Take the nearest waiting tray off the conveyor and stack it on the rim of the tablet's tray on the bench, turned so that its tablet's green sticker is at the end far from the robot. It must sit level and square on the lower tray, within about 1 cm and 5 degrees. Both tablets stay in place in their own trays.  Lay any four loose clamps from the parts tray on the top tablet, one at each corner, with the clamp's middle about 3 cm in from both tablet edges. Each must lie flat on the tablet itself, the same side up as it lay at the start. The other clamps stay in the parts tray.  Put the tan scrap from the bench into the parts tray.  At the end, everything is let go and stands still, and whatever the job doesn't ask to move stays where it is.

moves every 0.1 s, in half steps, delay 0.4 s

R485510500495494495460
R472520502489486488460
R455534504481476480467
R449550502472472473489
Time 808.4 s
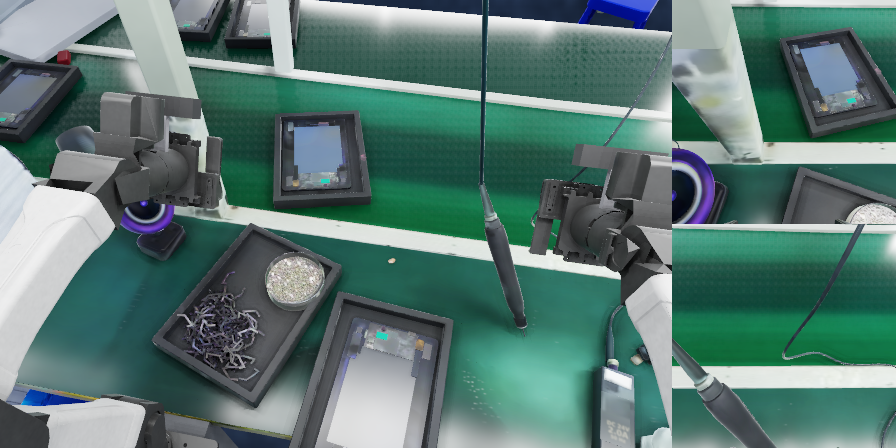C553 R587641340517568571598497480073 L447639365512566574599501483072

R443566504466464467507
R438572507461458462500
R430574511460450457500
R425576516459442455500
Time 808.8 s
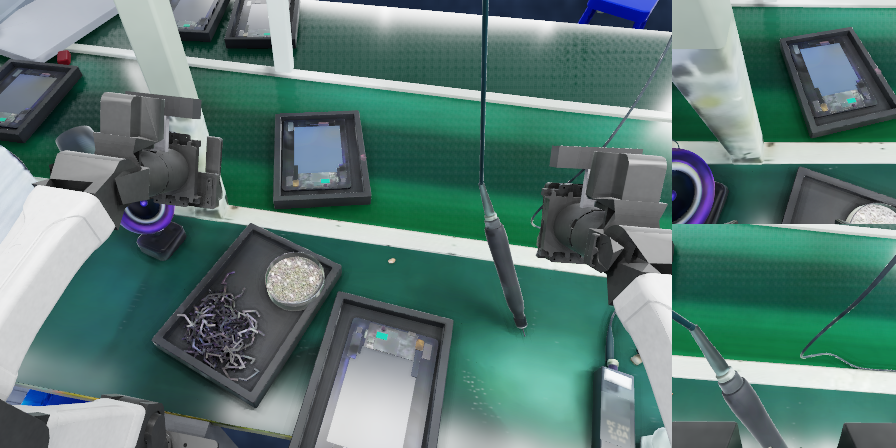C553 R577644341512572568599488495027 L447639365512566574599501483072

R426576520459438455500
R427574523458434457500
R431570530459430461500
R431568536460426466500
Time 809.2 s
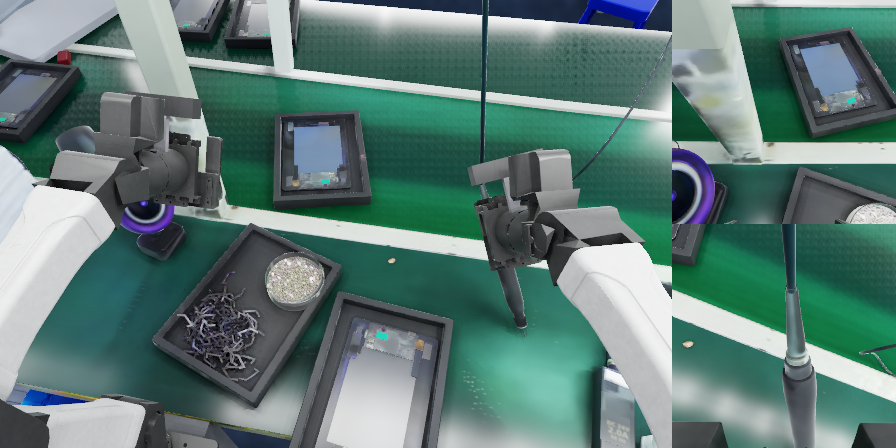C553 R565654343509582556594474523027 L447639365512566574599501483072

R433566545461424470500
R431566551457420475500
R438562557457420482500
R443560563460422487500
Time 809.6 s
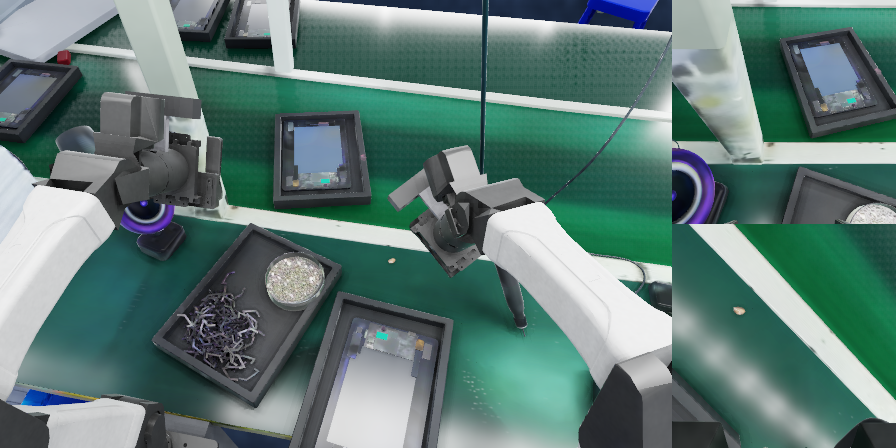C553 R551664348508591540573468560027 L447639365512566574599501483072

R449558560463426491500
R452560559466430496500
R457566550469438499500
R461572543473444501500
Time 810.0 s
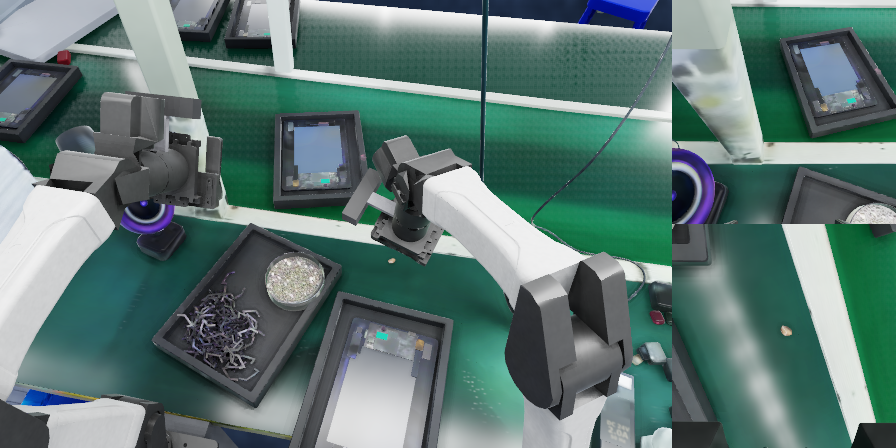C553 R541673359507598519538480590027 L447639365512566574599501483072

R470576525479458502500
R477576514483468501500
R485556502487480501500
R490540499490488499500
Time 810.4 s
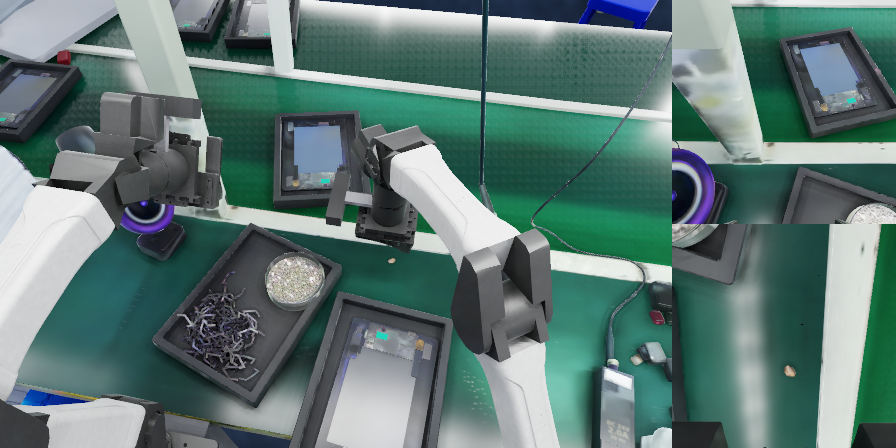C553 R535679367505600507513492599027 L447639365512566574599501483072

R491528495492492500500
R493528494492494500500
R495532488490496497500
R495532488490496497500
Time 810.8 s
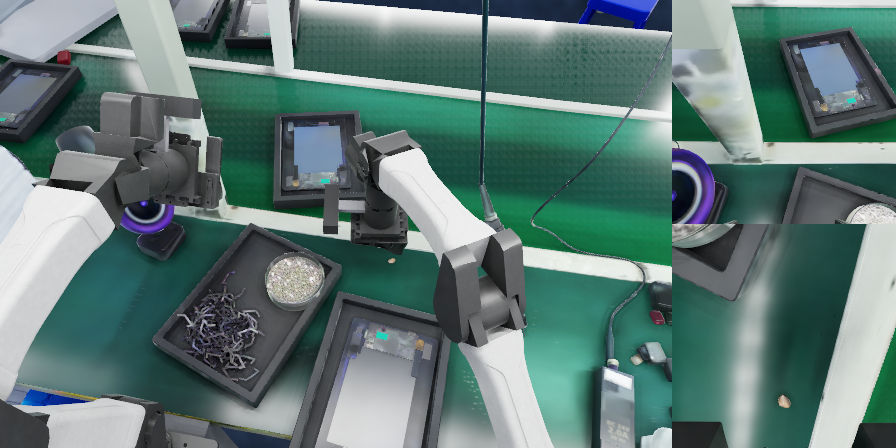C553 R533685370503600504502496600027 L447639365512566574599501483072

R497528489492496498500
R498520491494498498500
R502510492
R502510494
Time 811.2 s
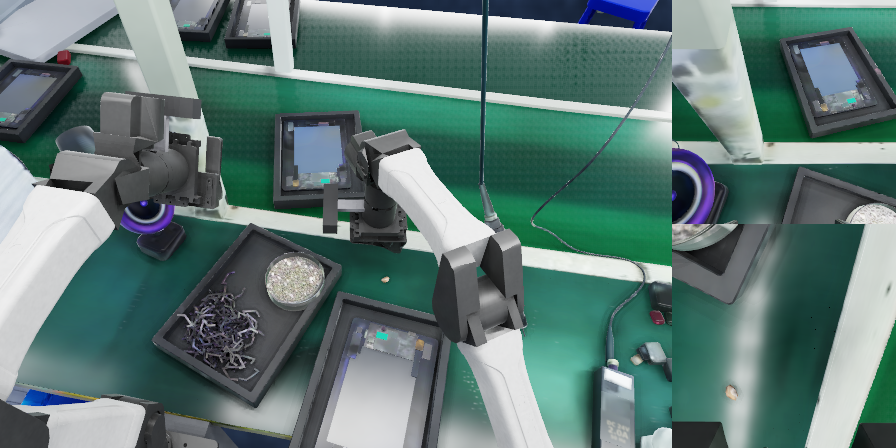C553 R532687370503600503501497600027 L447639365512566574599501483072

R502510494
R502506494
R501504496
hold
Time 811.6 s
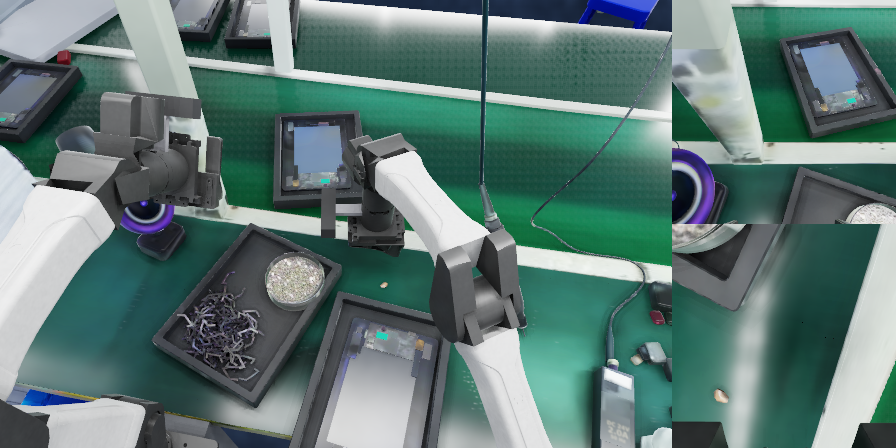C553 R532688370503600502500498600027 L447639365512566574599501483072

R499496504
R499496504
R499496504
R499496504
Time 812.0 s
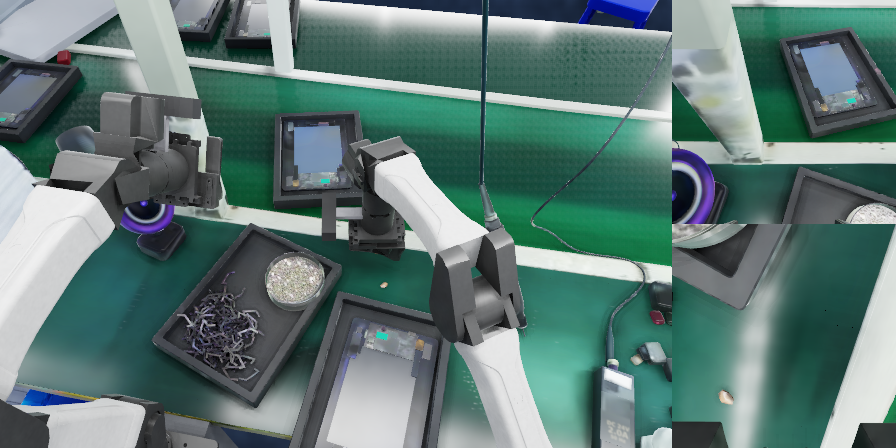C553 R532689369504600500500500600027 L447639365512566574599501483072

R499496504
R499496504
R499496504
R499496504
R495496495502490501500
R491498487502480501500
R488496469498466499500
R486476461500456500500
R481456463505448504500
R479448463509442505500
R483454466507444504500
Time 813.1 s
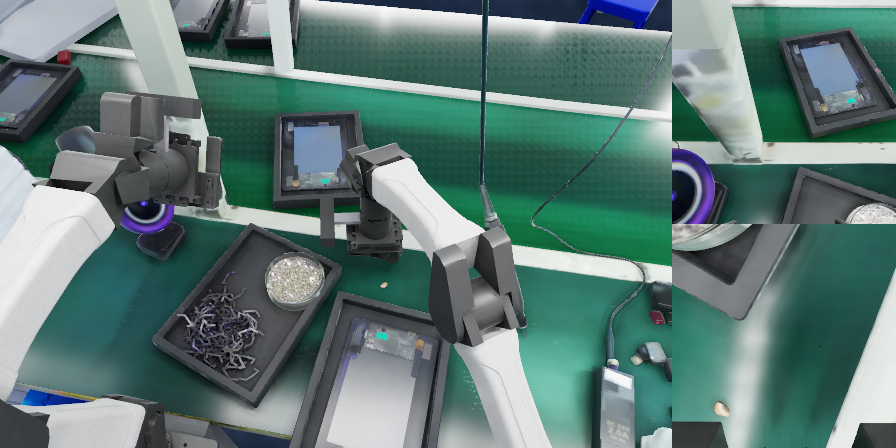C553 R531695366505600497490503599026 L447639365512566574599501483072

R487464465505446504500
R489472472503454503500
R493474473503462503500
R496472484503474503500
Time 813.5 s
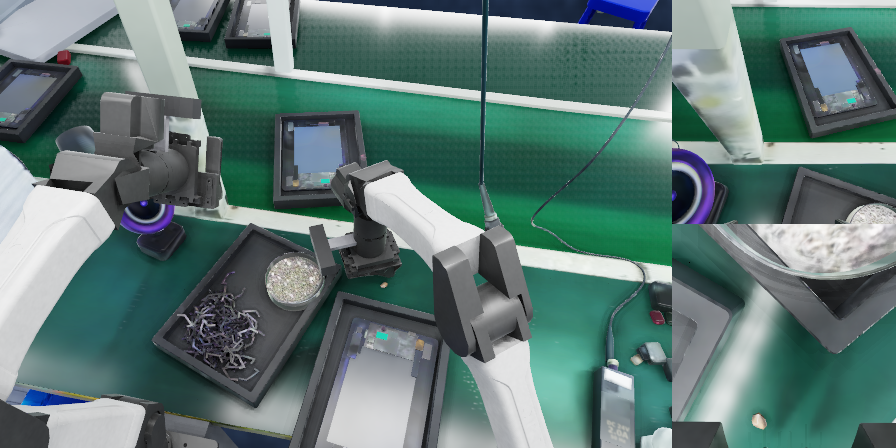C553 R527692360504600500467502595027 L447639365512566574599501483072

R498470491505484504500
R501470496505492504500
R504470495505494504500
R504470495505496504500
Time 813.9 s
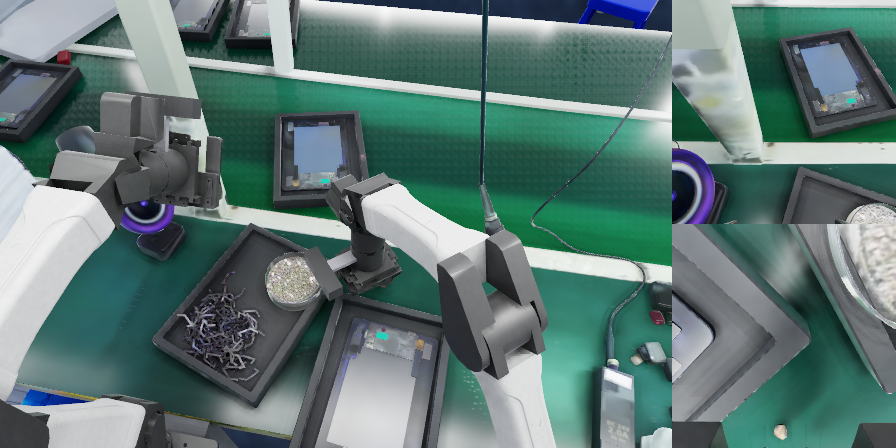C553 R525693356504600500450502586027 L447639365512566574599501483072

R501470496505496504500
R501474498
R501484498
R503498497
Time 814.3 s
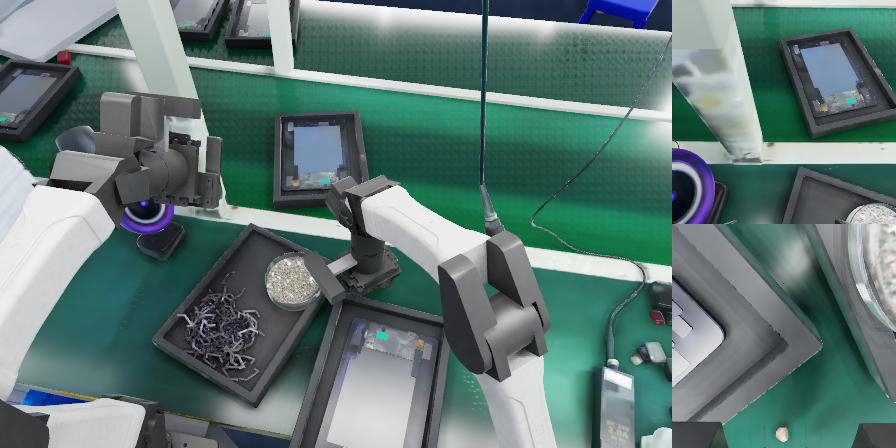C553 R525692356504600500447502585026 L447639365512566574599501483072

R503504497
R502506499
hold
hold
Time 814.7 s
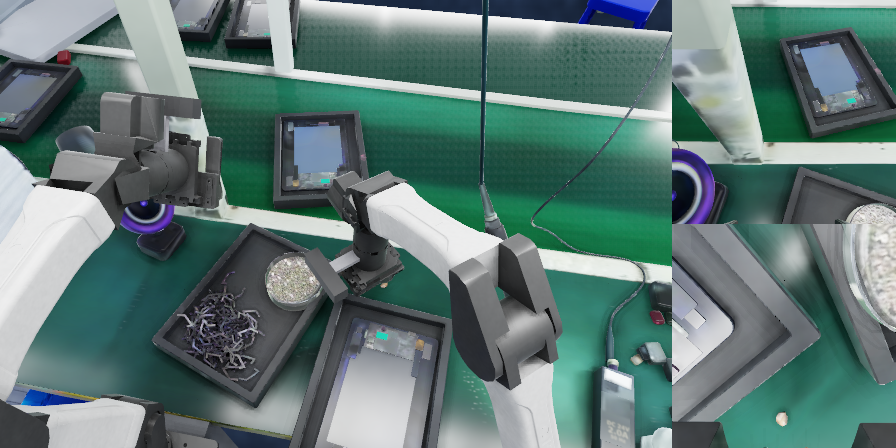C553 R525688356502600503446499584026 L447639365512566574599501483072

R502510499
R505520495
R506528493
R505530495
R502528501
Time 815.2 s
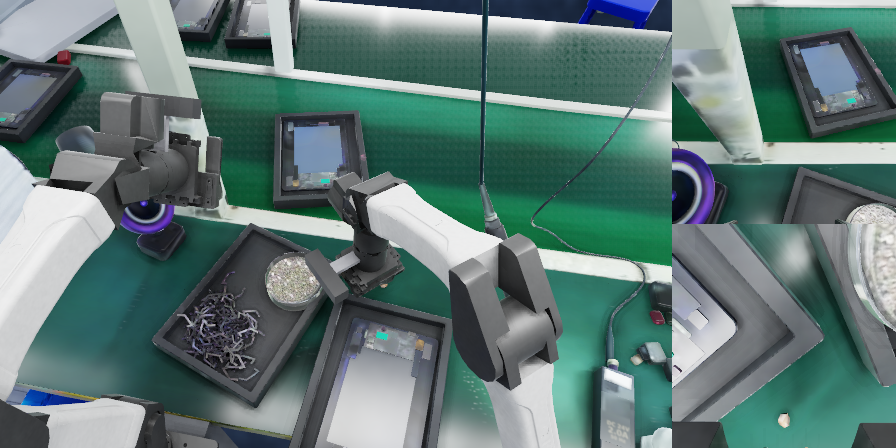C553 R525689356502600503446499584026 L447639365512566574599501483072

R502528501
R502530501
R502534499
R503528497
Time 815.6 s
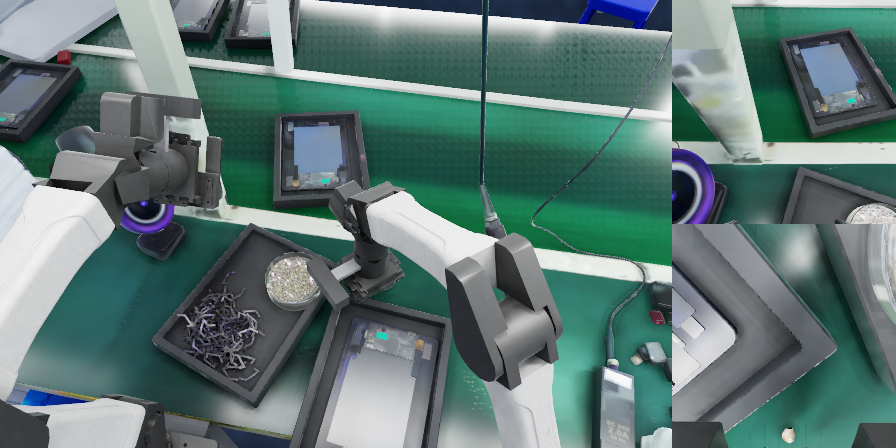C553 R525693355502600503446499584026 L447638365512566574599501483072

R505524495495502496500
R505522495495502496500
R505522497495502496500
R505520497495502496500
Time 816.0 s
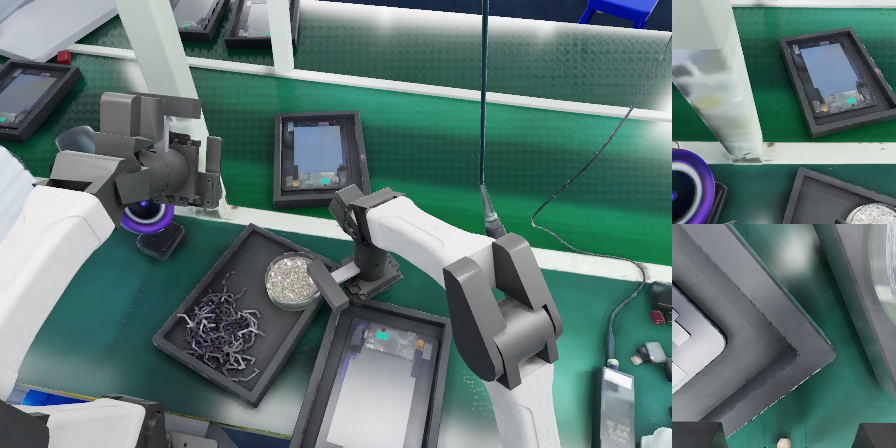C553 R525695356501600504446497584026 L447638365512566574599501483072

R505520497
R503520497
R502518499
R502508501
R502506501
R500506500
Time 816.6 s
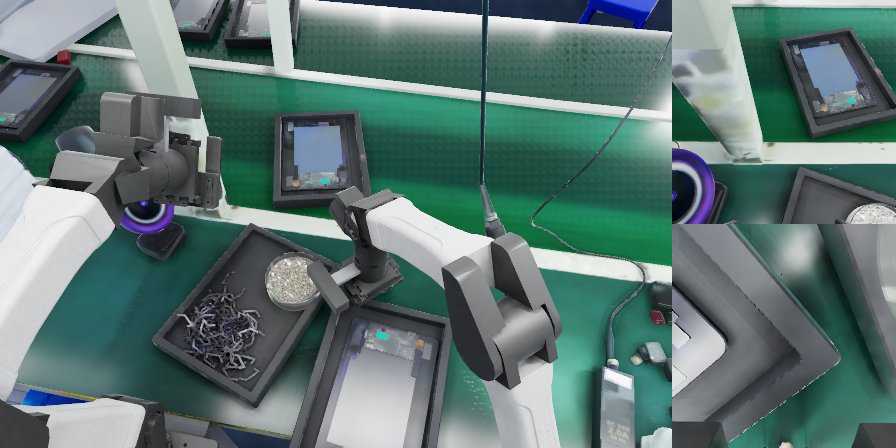C553 R525697355502600503446499584026 L447638365512566574599501483072

R500506500
R500506500
R500506500
R500506500
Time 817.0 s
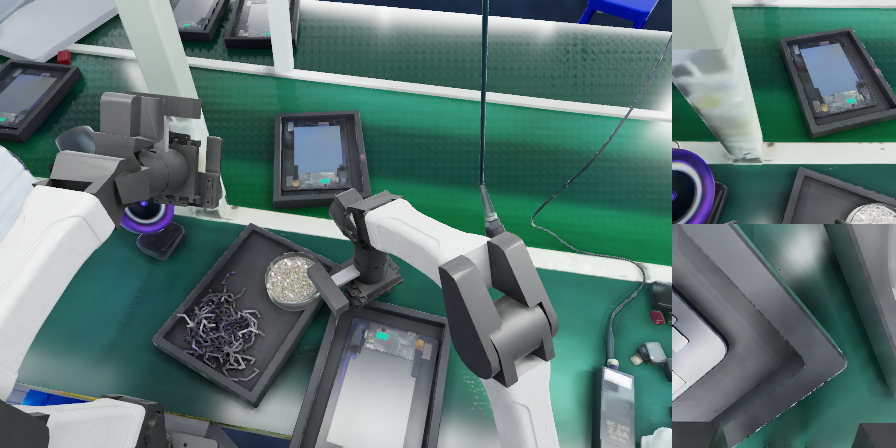C553 R526697355502600502446499584026 L447638365512566574599501483072

R500506500
R500506500
R500506500
R500506500
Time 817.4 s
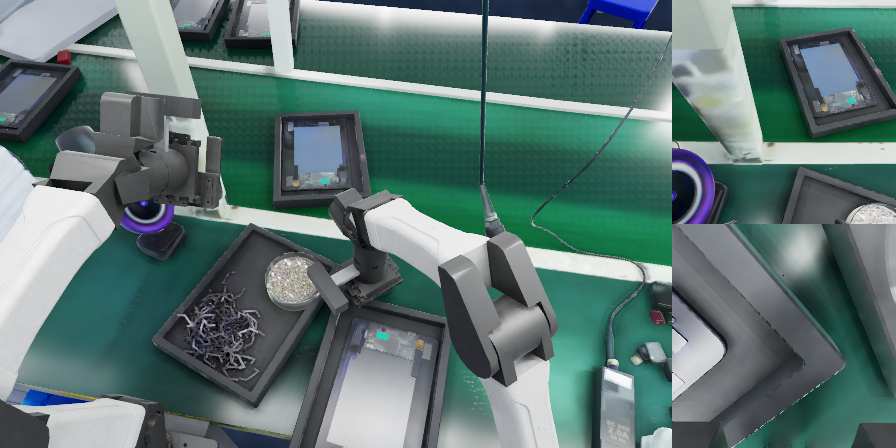C553 R526697355502600502446499584026 L447638365512566574599501483072

R500504500500498500474
R500504500500498500474
R497504503502498501488
R498504501502498501494
R498504501502498501494
R499504502502498501494
R499496502
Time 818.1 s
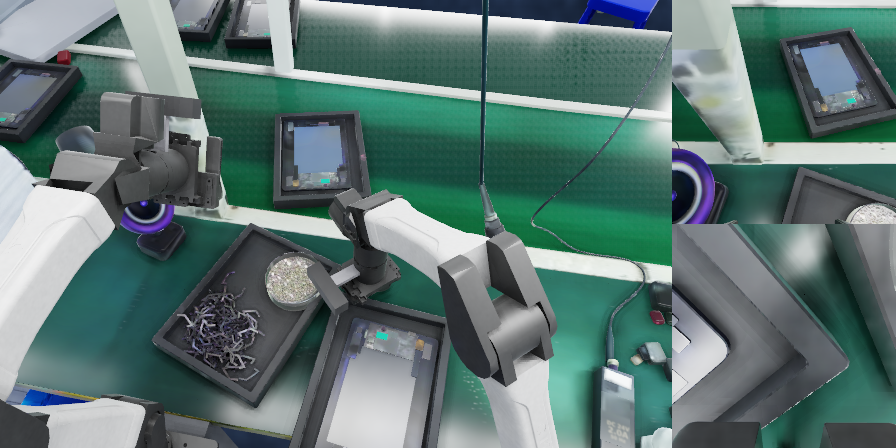C553 R526697355503600501447500585007 L447638365512566574599501483072

R499488502
R497470503
R497454503
R496430505
R493408510507498504494
R492420514509498507494
R491438516510498507494
R493452510510498507494
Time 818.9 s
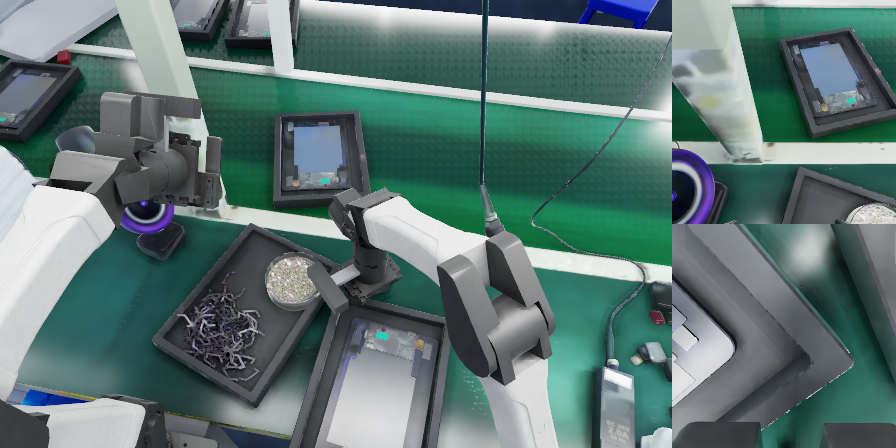C553 R527694353505600498447504585007 L447638365512566574599501483072

R493456509509498505494
R494456507509498505494
R495456509509498505494
R495458509509498505494
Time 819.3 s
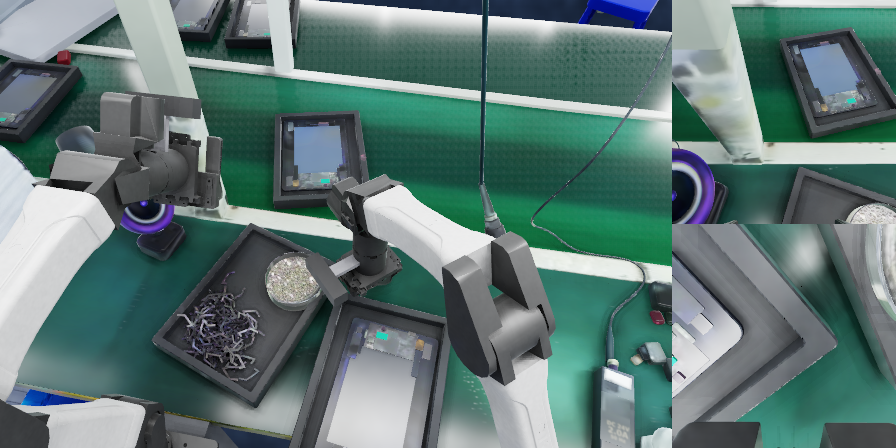C553 R526691354505600498447504585007 L447638365512566574599501483072

R495462509509498505494
R496468507509498505494
R499480504505498504494
R501494498
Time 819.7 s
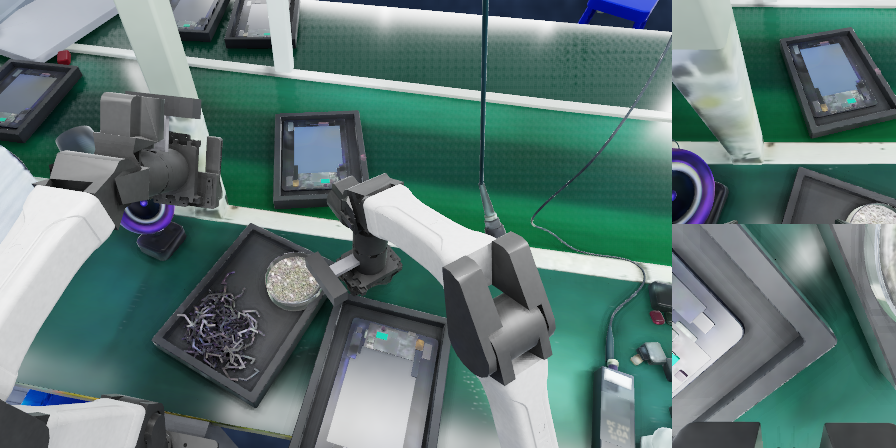C553 R526690355505600499447504585007 L447638365512566574599501483072

R501506496
R501508496
R501508496
R501508496
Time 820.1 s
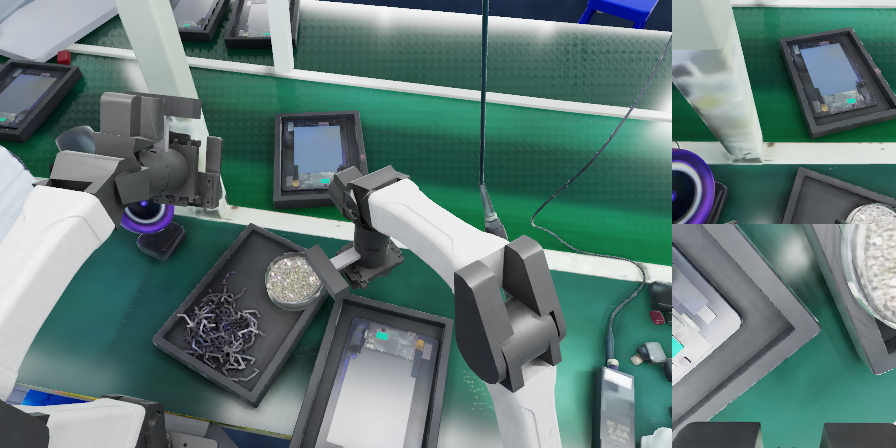C553 R525685356502600503446499584007 L447638365512566574599501483072

R501508496
R501508496
R501508496
R501508496
R501508496
R479504486499506502494
R458502473501512504494
R423496457505520510494
R400490442506528514494
R384480431508536517494
R381470428509542519494
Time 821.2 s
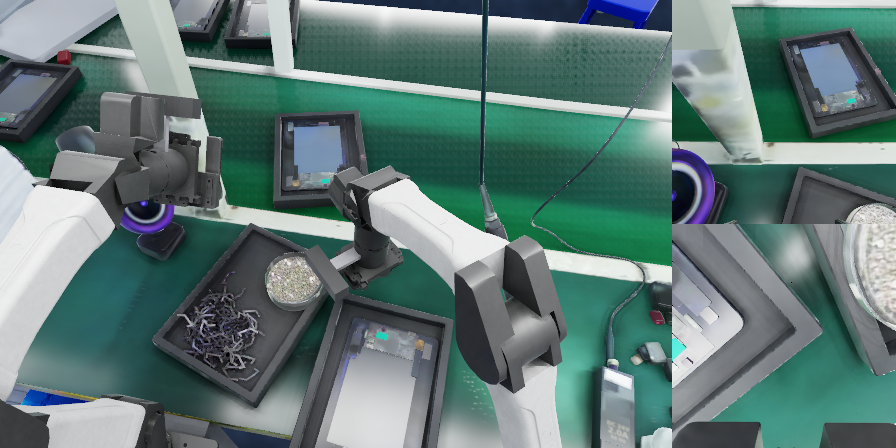C553 R524685355502600503447498585007 L447638365512566574599501483072

R384468431508544521494
R389468437508546521494
R395466447508544523494
R396462456510542524494
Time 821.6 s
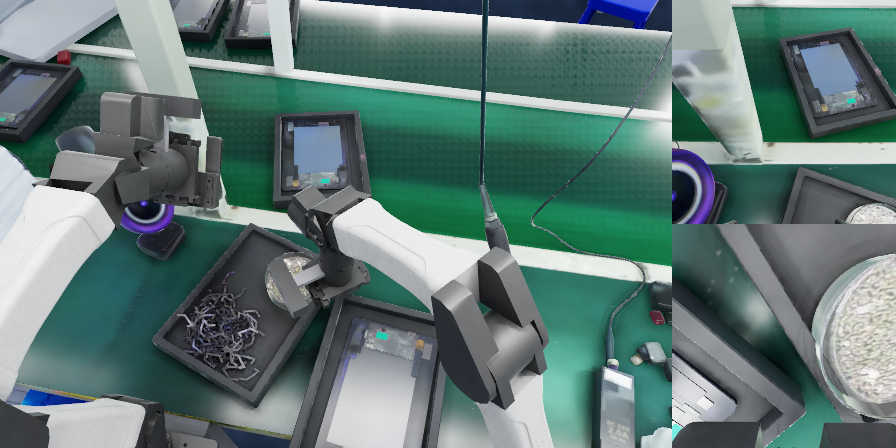C553 R505685345496600507455492589007 L447638365512566574599501483072

R403468462508540521494
R409476463507538519494
R425504472504532516494
R440534479504528509494
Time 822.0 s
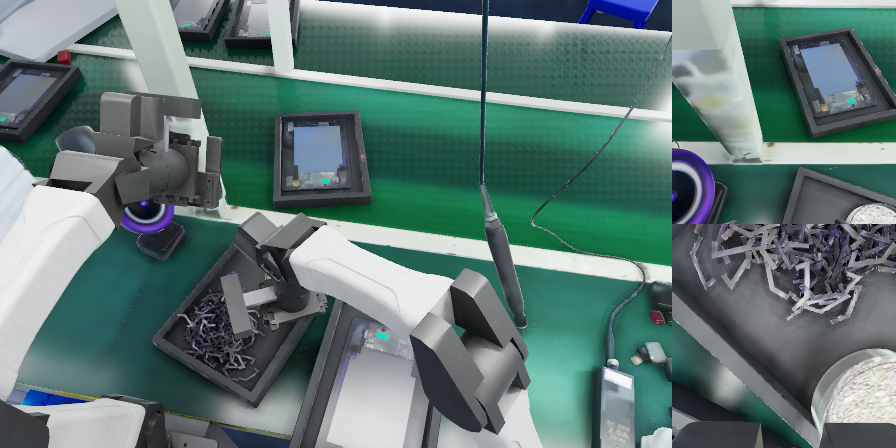C553 R487682333488599511473486595007 L447638365512566574599501483072

R466560488499522502494
R485572494499518496494
R503574497496512493494
R509572496496510491494
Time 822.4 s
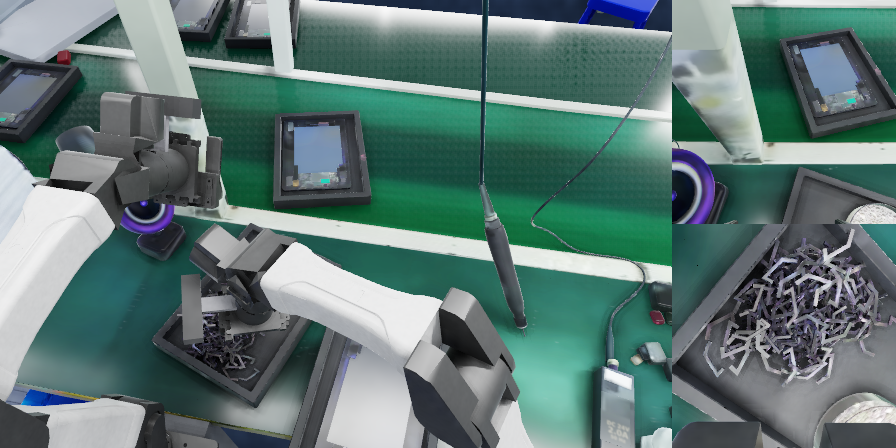C553 R475679328478596516485480597007 L447638365512566574599501483072

R510558495496506491494
R509542496498506491494
R507532498498506491494
R506530500500506492494
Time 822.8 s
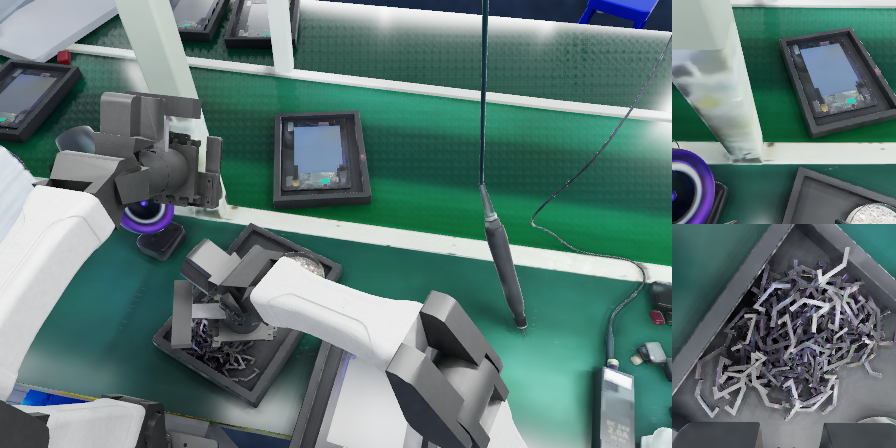C553 R472686328477596518490480597007 L447638365512566574599501483072

R506530500500504492494
R505530497498504493494
R505526497498504493494
R503516497
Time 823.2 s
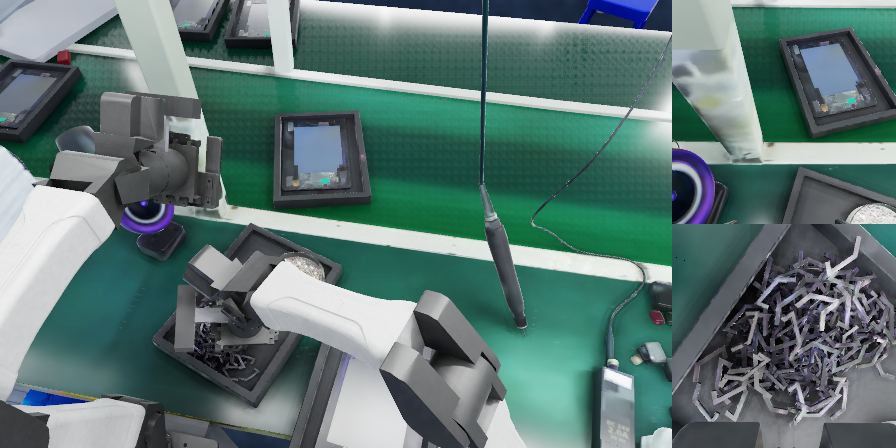C553 R472687327478596517491480598007 L447638365512566574599501483072

R501504498
hold
hold
hold
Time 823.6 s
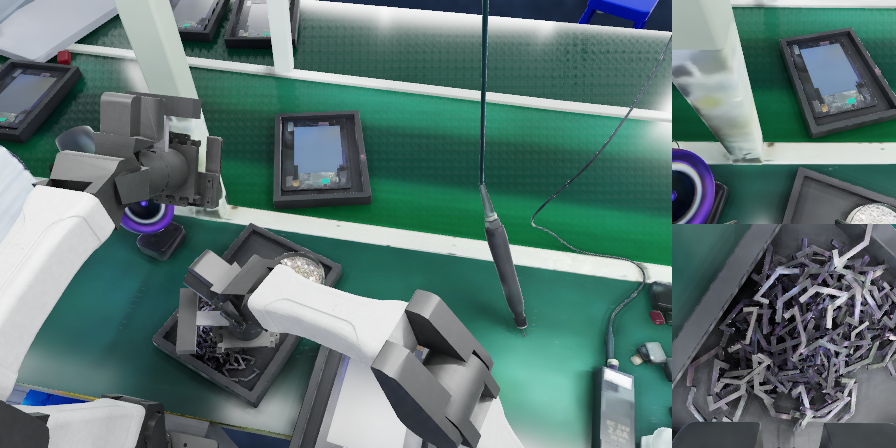C553 R473691327481597517492481598007 L447638365512566574599501483072

hold
R500498500500500500514 L500500500500500500461
R500498500500498500514 L500500500500500500461
R500478500500498500513 L500500500500500500476
R500456500
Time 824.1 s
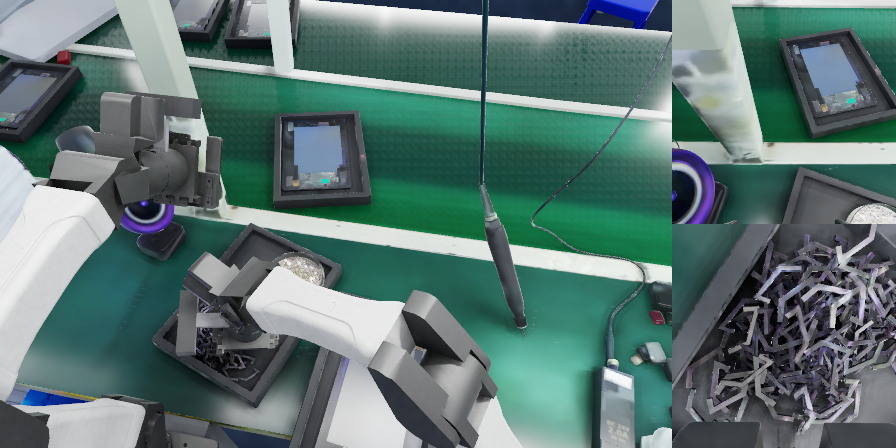C553 R473691327482597517492481598007 L447638365512566574599501483065

R501424504503502505500 L500500500500500500508
R494394515505504512500
R531388507505518518500 L510508507498492493500
R563384499507530525500 L522516517493484488500
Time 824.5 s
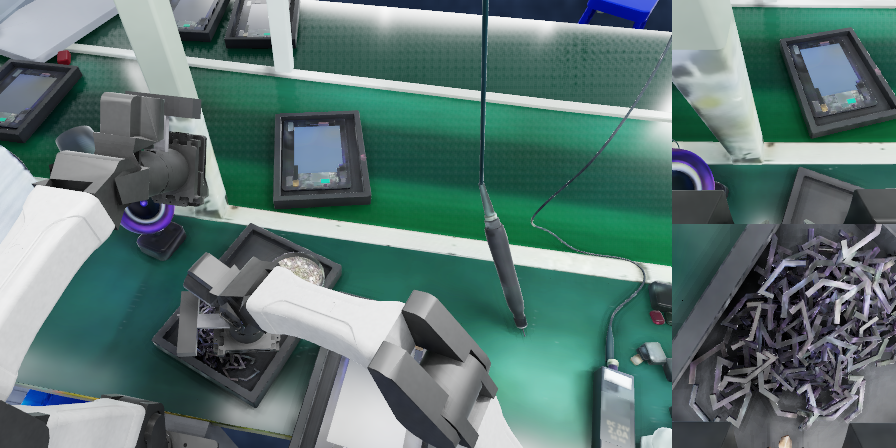C553 R476690325486598514491484598020 L447638365512566574599501483036

R611402484504546530500 L535530529490472478500
R637428479501556534500 L545544538485462473500
R652454469495560532500 L553554546481448463500
R652468462491560533500 L560556553481438459500
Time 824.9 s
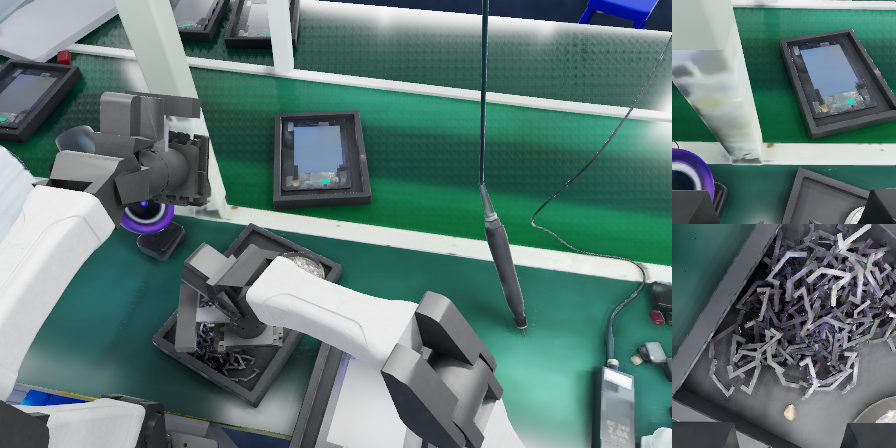C553 R480681324485598515496484599020 L448638365512565575599499485034

R647472459490558535500 L568558561480428453500
R643470460490556537500 L573562565481420449500
R641470459489554538500 L574564569482416445500
R638472461489552538500 L576564570482412445500
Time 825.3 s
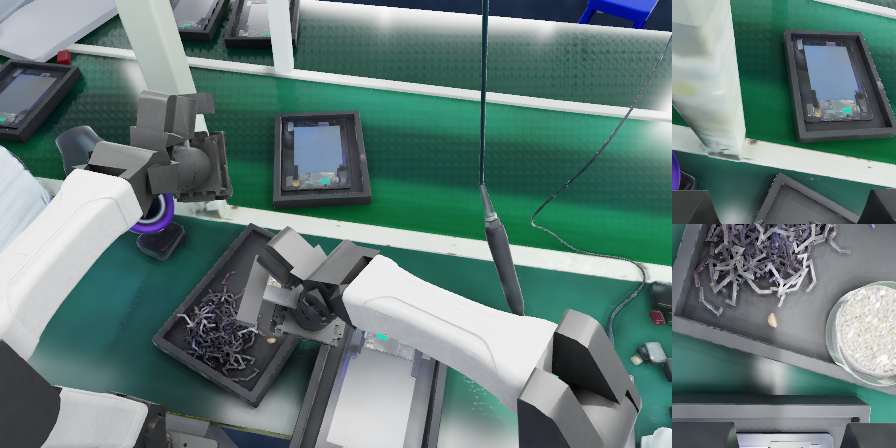C553 R506673320478595522529485595020 L457646372508571570599484504034

R638474454487548538500 L576560570481412444500
R632478453488546540500 L579560566479412444500
R629478456490540541500 L576560561478414446500
R626478459494536542500 L573558558478418448500
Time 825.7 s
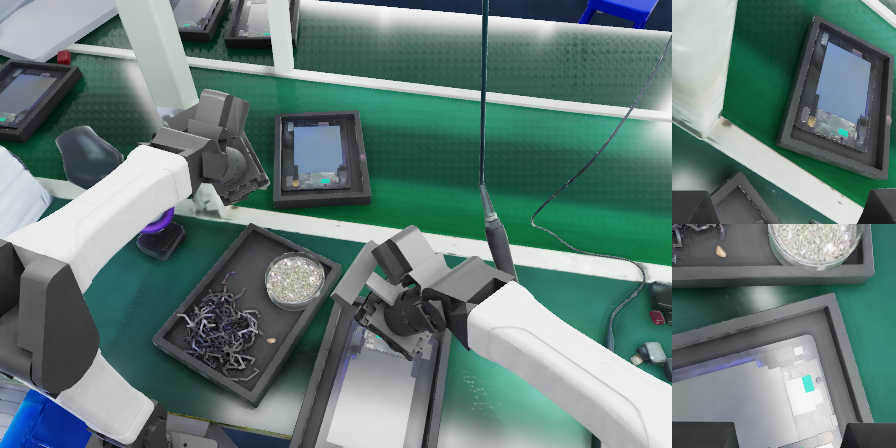C553 R534670314471592527561496579020 L470656382501577564584464542034

R615478469499528539500 L566556554478424454500
R609476477504522537500 L563556549479430458500
R597472495510516530500 L559558542479438463500
R597468509519512522500 L555564534481446465500
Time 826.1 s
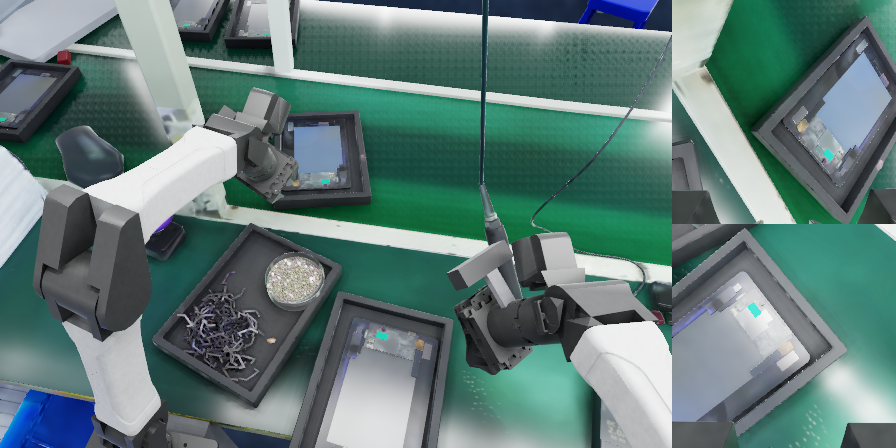C553 R561668305465590527585518550020 L482664392498585553549455574034

R582470511519508514500 L543566525484460475500
R573476508518506509500 L531570515487470482500
R547480511516500501500 L519554506489482488500
R527484514518498497500 L516538501491490493500
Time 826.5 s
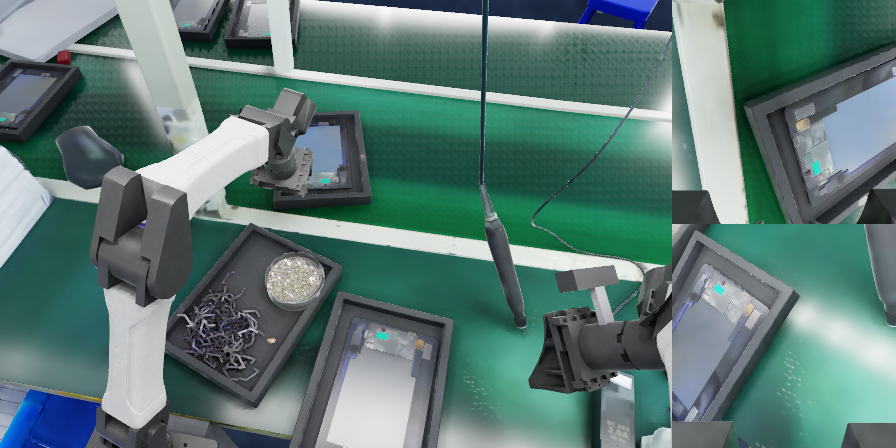C553 R579667298453584528588540528020 L490671400498589545515456588034

R513484514516496496500 L513524499495494496500
R511484513511498497500 L513522499495496496500
R511484512511500497500 L511524497
R511486512509500496500 L511524497
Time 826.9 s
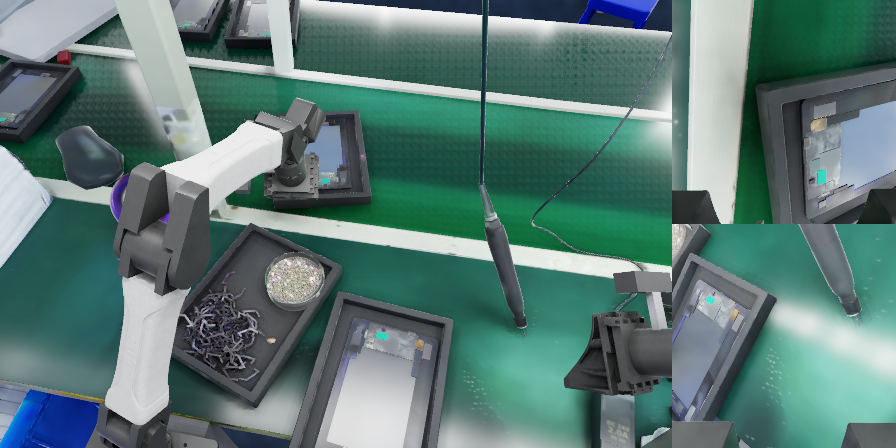C553 R586666297450581531586544525020 L492677402498591541502459591034

R506488508509500496500 L509524496
R503492505 L505518495
R501494502 L503508497
R502496501
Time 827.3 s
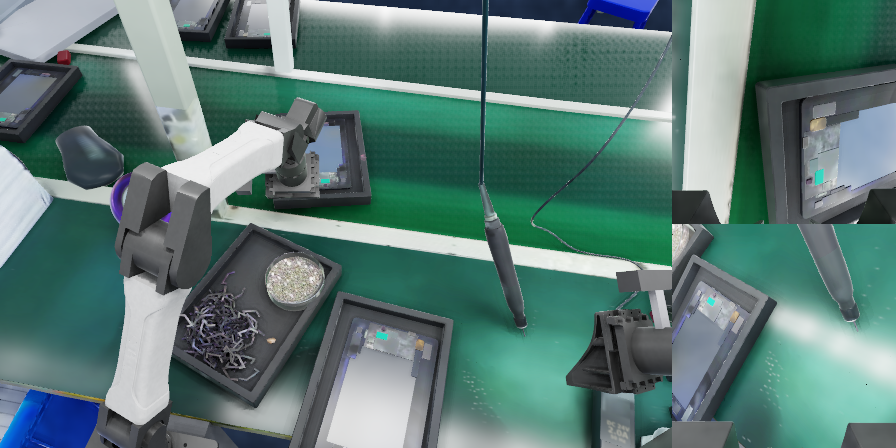C553 R587665298450580533586542527020 L493677403499591541499459591034

hold
hold
hold
hold
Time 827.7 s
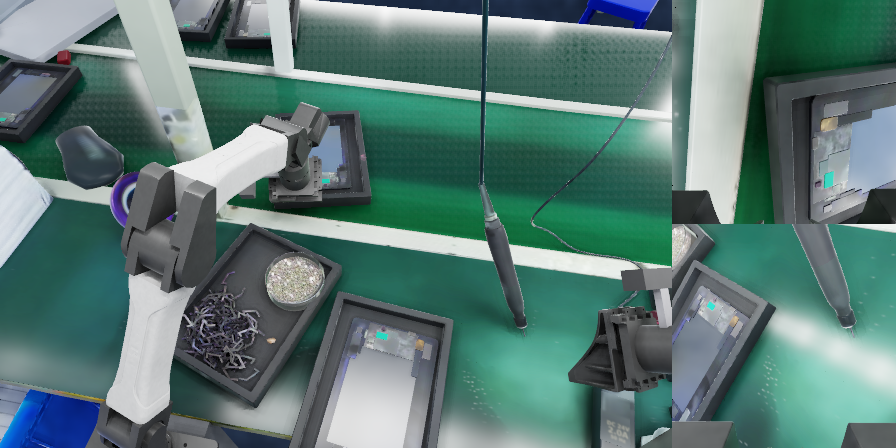C553 R588664299450579535586542528020 L494680402499592539499461592034

hold
hold
hold
L496516505
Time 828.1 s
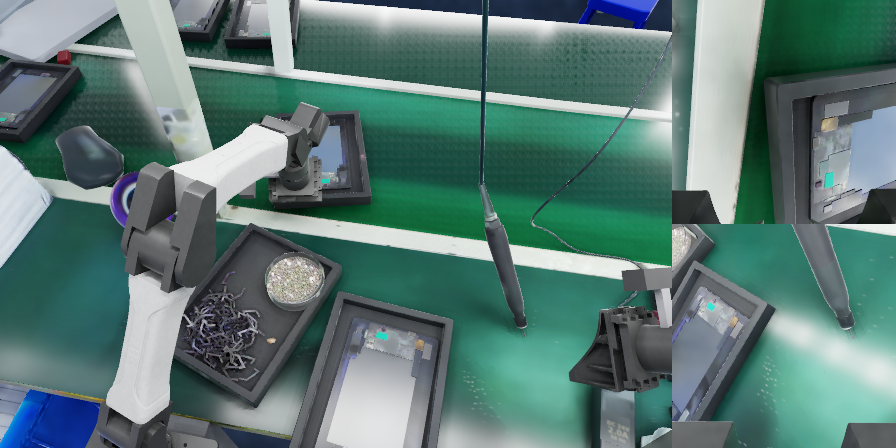C553 R588664299451580536587541528020 L493679402499592539499461592034

L494532513
L494546519
L491558516
L491560516
L491554516
L487550517
L484546520
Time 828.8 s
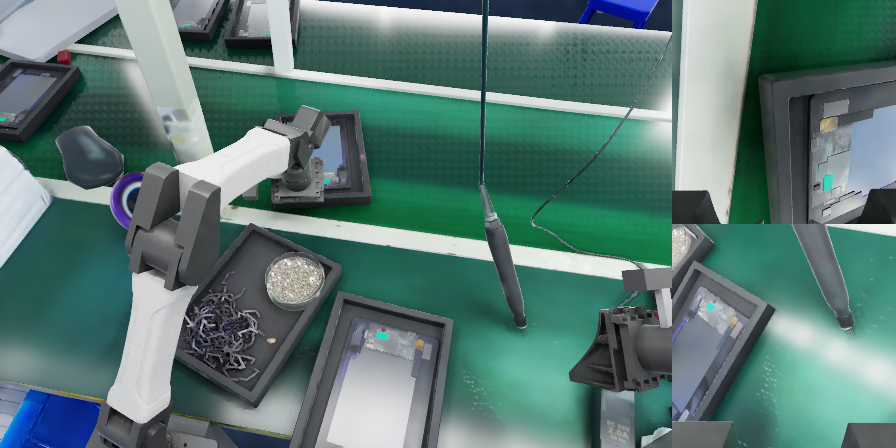C553 R588664299451580536587541528020 L495684405500592540499460592034

L483530516
L484516512
L487506511
L488506511
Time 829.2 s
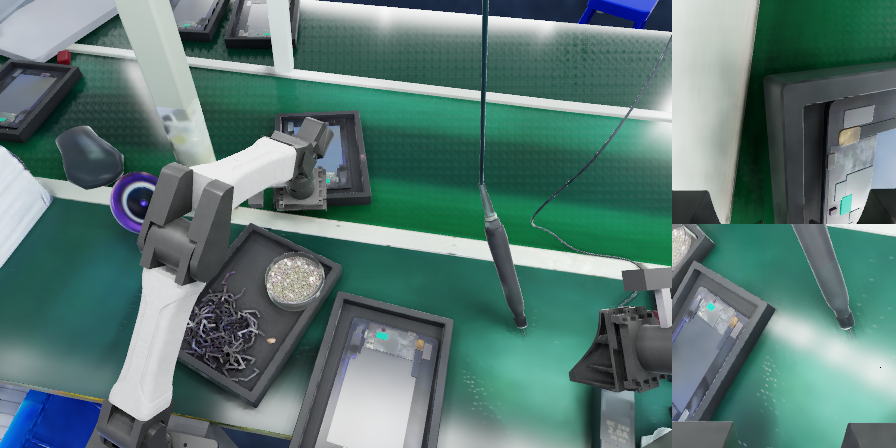C553 R588664299451580536587541528020 L495692406499592539499461592034

L488506511
L490506507
L491506504
L491506502
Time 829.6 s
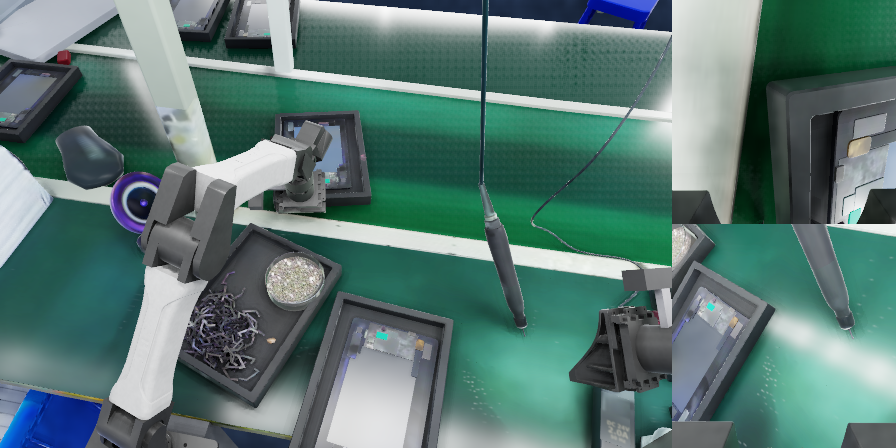C553 R588664299451580536587541528020 L495693407500592539499461592034

L491506502
L494506500
L494506500
L494506500
